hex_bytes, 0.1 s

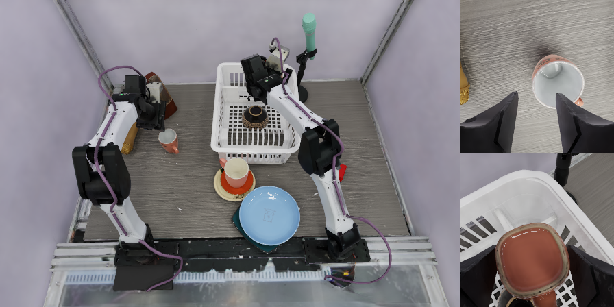R 148 763 753, 50 38 78, 83 4 -56, 73. L -284 824 591, 10 88 47, 99 -4 -14, 43. Camera 958, -2 87 50, 100 2 0

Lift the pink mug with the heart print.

8177F67FB80680C811A098048017FE80580A800839
